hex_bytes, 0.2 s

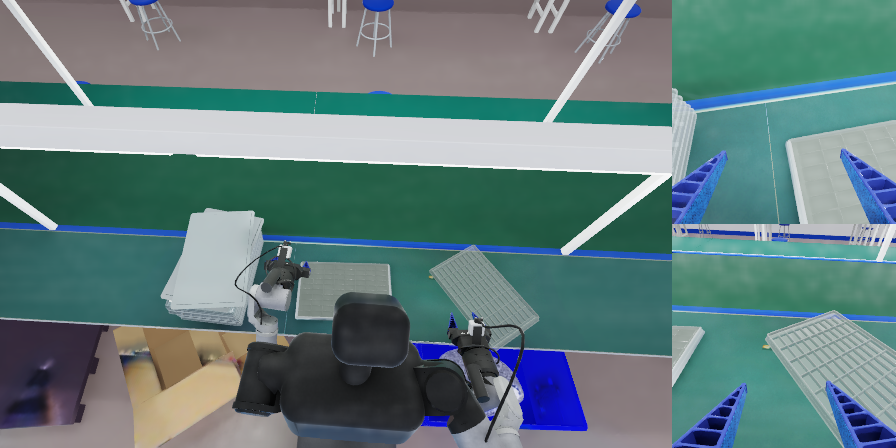R 439 1160 344, 2 33 94, 100 -6 0, 70. L -171 1168 559, 14 60 79, 98 2 -19, 103. Camera 1330, 0 85 53, 100 0 0

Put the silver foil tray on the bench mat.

7C0AD688C60F745906B6C800800800800800800000
